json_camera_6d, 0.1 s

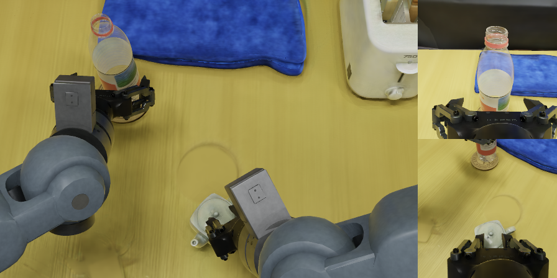R 18 107 863, -26 -5 96, 86 -47 21, 30. L -149 -97 940, 3 -48 88, 100 4 -1, 102. Camera 932, 0 -40 -92
{"right": {"position": [0.018, 0.107, 0.863], "rotation": [-0.447, -0.880, -0.163, 0.856, -0.473, 0.208], "gripper": 0.030}, "left": {"position": [-0.149, -0.097, 0.940], "rotation": [0.031, -0.879, -0.477, 0.999, 0.042, -0.012], "gripper": 0.102}}

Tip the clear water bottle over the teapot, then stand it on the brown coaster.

{"right": {"position": [0.024, 0.110, 0.834], "rotation": [-0.448, -0.879, -0.166, 0.854, -0.475, 0.211], "gripper": 0.031}, "left": {"position": [-0.148, -0.075, 0.896], "rotation": [0.033, -0.878, -0.477, 0.999, 0.048, -0.018], "gripper": 0.103}}
